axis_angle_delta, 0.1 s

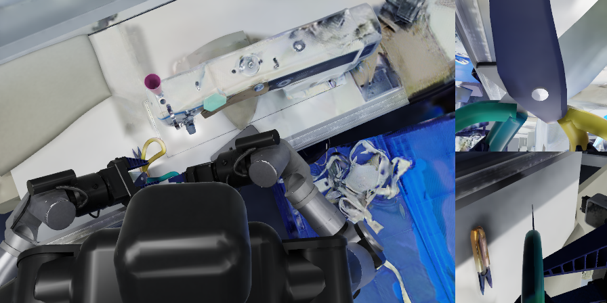R 189 60 141, -14 83 -55, -20 52 83, 9. L 215 114 116, 26 -68 -69, 90 43 -8, 53. Camera 120 -81 1226, 12 0 -99, -6 -100 0

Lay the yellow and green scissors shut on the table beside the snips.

right position: -0.1 0.0 0.0; rotation: -0.12 0.79 0.60 0.3; gripper: 0.0
left position: -0.3 -0.5 0.3; rotation: 0.16 -0.53 -0.83 7.7; gripper: 1.1
